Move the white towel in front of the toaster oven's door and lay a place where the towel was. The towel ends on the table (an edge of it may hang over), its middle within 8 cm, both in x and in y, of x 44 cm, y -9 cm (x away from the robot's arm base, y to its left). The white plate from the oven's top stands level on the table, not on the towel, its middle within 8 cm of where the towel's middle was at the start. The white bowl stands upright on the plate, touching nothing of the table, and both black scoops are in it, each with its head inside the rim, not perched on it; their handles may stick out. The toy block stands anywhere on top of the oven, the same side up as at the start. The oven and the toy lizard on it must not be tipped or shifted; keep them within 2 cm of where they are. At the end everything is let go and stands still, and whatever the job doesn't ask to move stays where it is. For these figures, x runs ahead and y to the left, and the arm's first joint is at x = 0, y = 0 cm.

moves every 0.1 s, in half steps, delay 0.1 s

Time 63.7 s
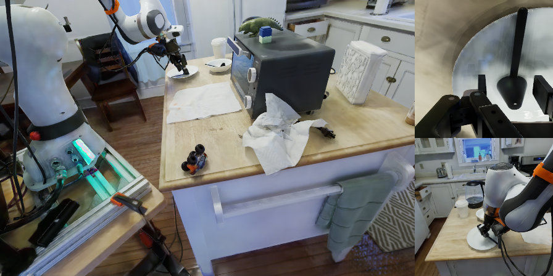C537 R460588514523596517434502575051e405453425

R513518528506502500500
R512514526506502500500
R511514523506502500500
R511516521506502500500
R510516519
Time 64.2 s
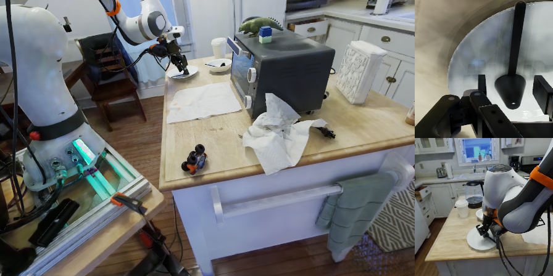C537 R461589516523596518435502576051e406454426

R508514514
R505508508
R500502504
hold
R499494497
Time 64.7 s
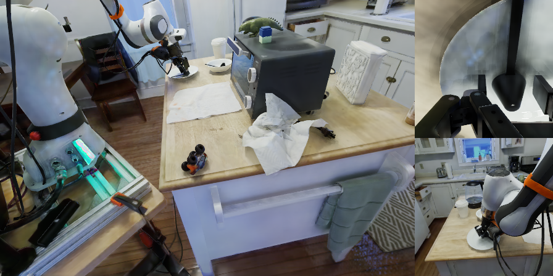C537 R462592518524595520435500576051e406457428

R499494497
R498496495
R498496495
R498496495
R498496495
R498496495
R498496495
R498496495
R498496495
R498498493
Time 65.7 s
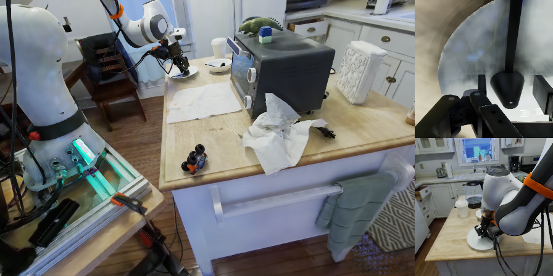C537 R462591519524595520435500576051e406457428

R498498493
R498500495
hold
hold
hold
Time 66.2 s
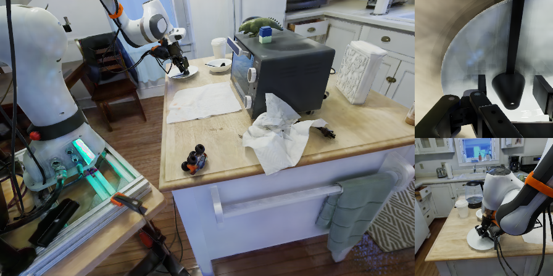C537 R462591518523595520435500576051e406456428

hold
R499500502500500500460
R499500502500500500460
R499500502500500500460
R499500502500500500464
R499500502500500500470
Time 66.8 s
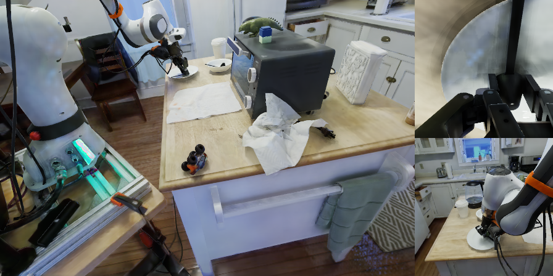C537 R462591518523595520435500576031e406456428

R499500502500500500470
R499500502500500500470
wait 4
R502490501
R502480501
R502450501
R501424498
R520404497496496500490
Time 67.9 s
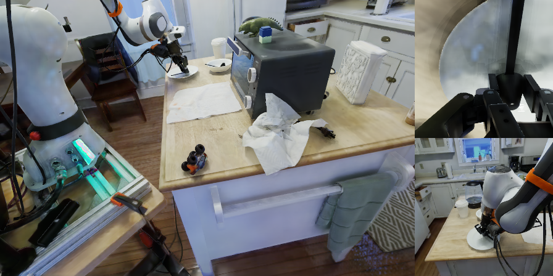C537 R462588519523595521435499576031e407455426

R539394498493492502490
R581414500485478505490
R619440508479466509490
R647470518477458515490
R662492530477456515490
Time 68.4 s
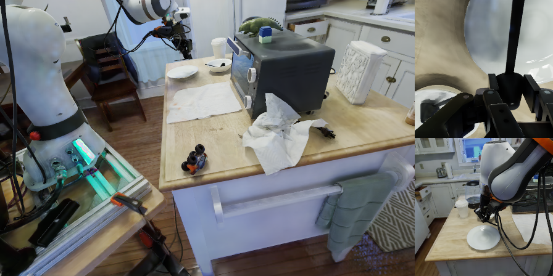C537 R472571519518597518426502567031e411450420

R652512539480458514490
R636526546480462514490
R610532549485468512490
R591532547488474510490
R568530540491482507490
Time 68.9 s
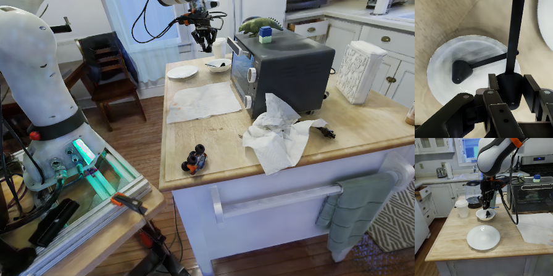C537 R495567520508599509412503548031e426459423

R552526532493488506490
R533524525496494505490
R521522518
R512520513
R510520508
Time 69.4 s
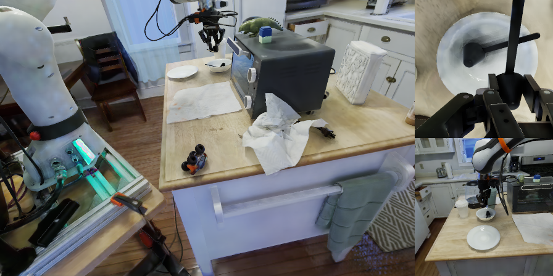C537 R503568525504600506408501540031e432470427

R509518505
R509518503
R508514503
R504508501
hold
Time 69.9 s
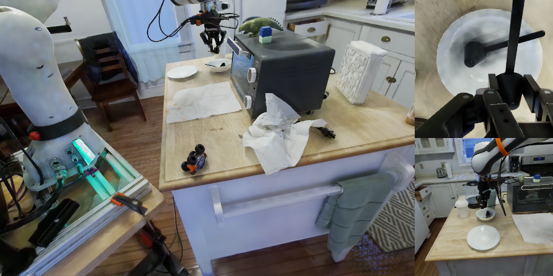C537 R504571525503600505408501540031e434473428

R497496501
R496494499
R496494499
R497498497
R497498497
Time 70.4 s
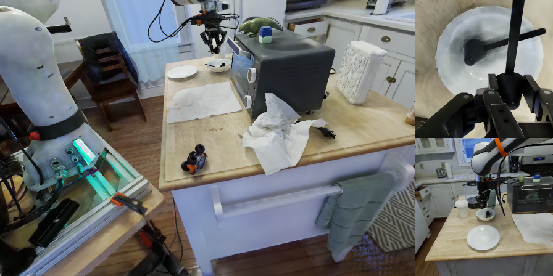C537 R504571526503600506408501540031e434473429

R497498497
R497498497
R497498497
R497498497
R497498497
R497498497
R497498497
R497498497
R497498497
R497498497
R497500497
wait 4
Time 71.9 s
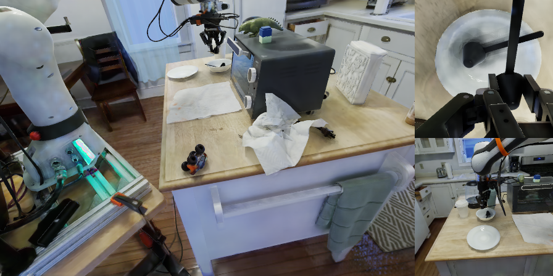C537 R504571525503600505408501540031e434473428

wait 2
R509510505
R511522510
R519544518
R525564524
R528574528
R530576528
R530572528
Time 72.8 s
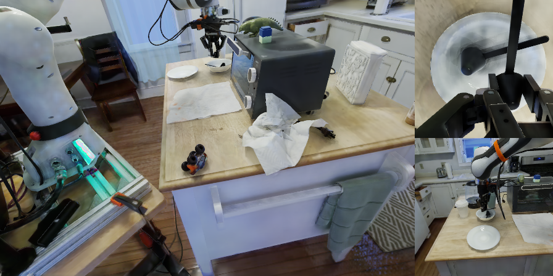C537 R504577525502600504408500540030e435476430

R529568526504502495490
R527556525504502495490
R524548522504500495490
R525532520504500495490
R523522519504500495490
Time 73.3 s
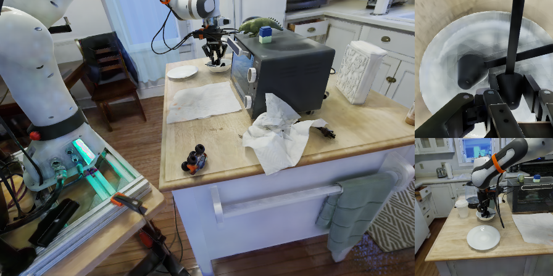C537 R504586526502600503408501540030e436483432

R523514519504500495514
R523510519504500495510
R522512517504500495510
R522512517
R519514513
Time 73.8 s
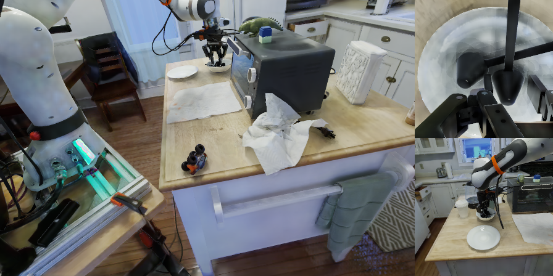C537 R505588527503600504408501540040e437484432

R515510510
R512504507
R508498503
R504494501
R499494497
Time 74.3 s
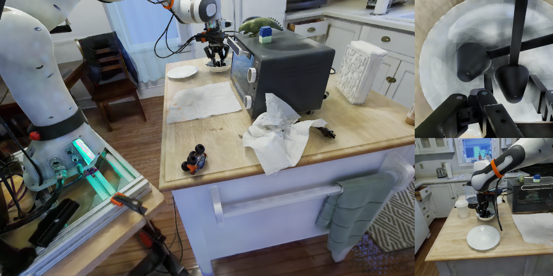C537 R508590529504600505408502540040e437488433

R497496497
R496498494
R495500496
R493500495
R493498495
R493500495
R493500495
R493500495
R495498496
R495498496
R495496496
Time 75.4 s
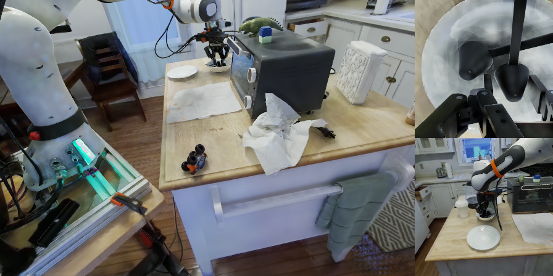C537 R508590529505600505408502540040e437488433

R496496499
R496496499
R498496499
R499496497
hold
hold
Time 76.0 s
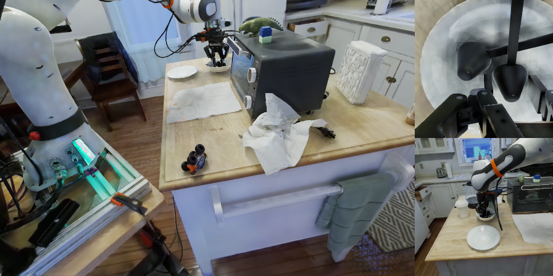C537 R507589529504600505408502540040e437487433

hold
hold
R500490500
R500480500
R497452497
R493428495
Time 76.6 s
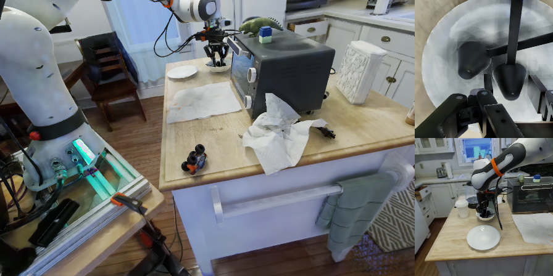C537 R507588529504600505408502540040e437486433

R480424497495500492500
R468428499489502483500
R440452506477502464500
R421476511467502445500
R412492514463502437500
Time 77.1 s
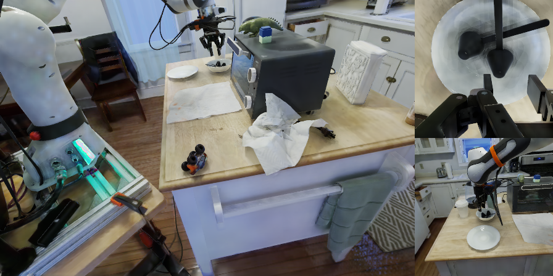C537 R503575530515599499410514540040e431478433

R410498518464502436500
R431498513470502444500
R455496511475502452500
R483500511483502466495
R500504513488502474495
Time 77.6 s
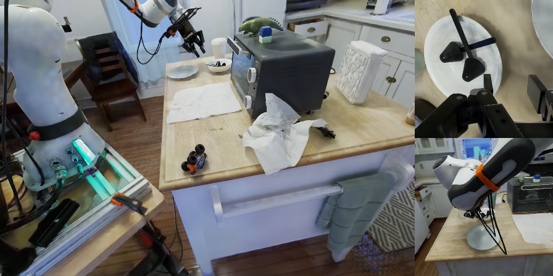C537 R485574531547585479421552534039e411477441

R511504517494500483500
R514504520498500489500
R511504523498498493500
R507502522
R504502523
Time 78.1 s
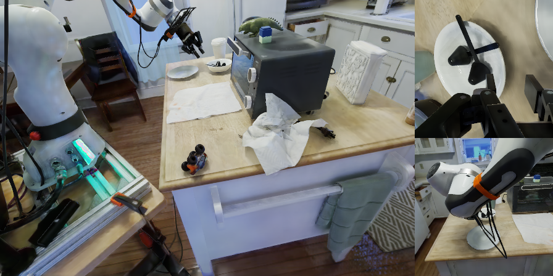C537 R486574530553581475426559533035e408480442

R504504523
R502504522
R502500522
R500496517
R500492513
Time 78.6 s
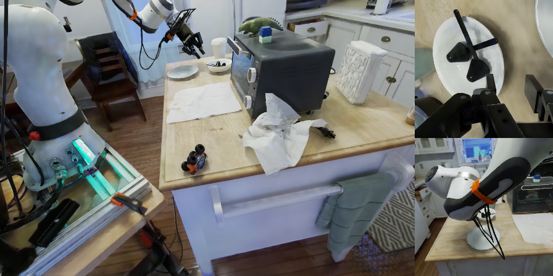C537 R486575532555579475427561532035e408483443

R500492506
R500494500
hold
R498502495
R498502495
